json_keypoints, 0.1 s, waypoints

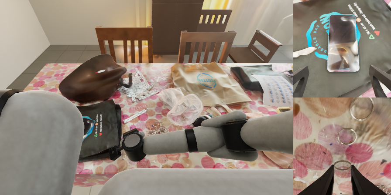R 340 93 29, 5 -15 -99, 93 38 -1, 24. L 355 426 112, 68 -22 -69, -30 -95 1, 88. Base. Camera 64 61 658, 70 0 -71, 1 -100 0
{"right": {"points": [334.3, 110.3, 147.2, 319.6, 84.5, 28.9, 360.2, 101.1, 28.4]}, "left": {"points": [272.8, 452.6, 195.1, 338.6, 374.4, 112.1, 371.2, 477.7, 111.4]}, "base": [0.0, 0.0, 0.000]}

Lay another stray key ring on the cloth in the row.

{"right": {"points": [332.2, 110.4, 135.6, 319.3, 84.9, 17.4, 355.5, 99.7, 16.7]}, "left": {"points": [273.3, 452.5, 194.1, 338.4, 373.6, 110.7, 372.2, 478.3, 110.5]}, "base": [0.4, -0.1, -0.001]}
